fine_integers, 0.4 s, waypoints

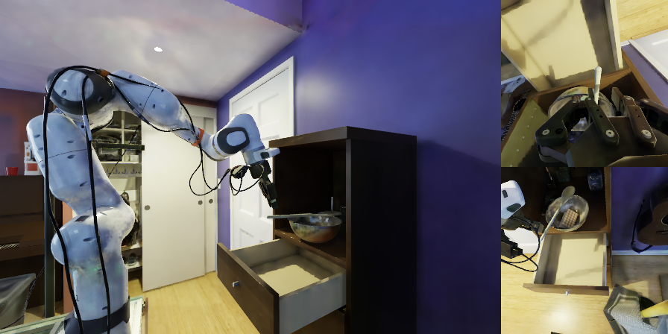R 519 7 351, 35 -10 -93, 27 96 0, 34. Camera 110 -629 493, 44 90 0, 90 -44 0
51875,719,35063,3727,27508,-699,3428

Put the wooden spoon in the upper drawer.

53371,-226,30423,3504,27622,-612,2917
